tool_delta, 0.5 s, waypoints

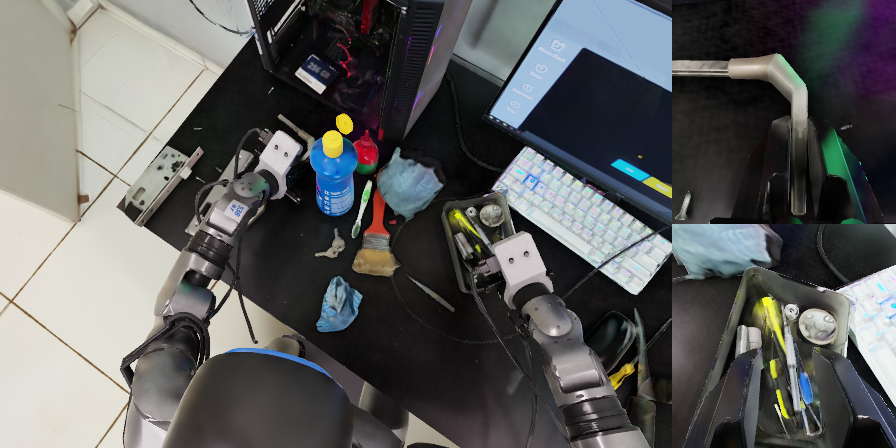R 229 656 132, -18 63 76, 90 -20 38, 27. L -79 740 316, 50 59 63, 77 2 -64, 8. Camera 753, -2 97 25, 100 2 0

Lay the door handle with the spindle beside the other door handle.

R496492495505499499496 L508503470499500500492
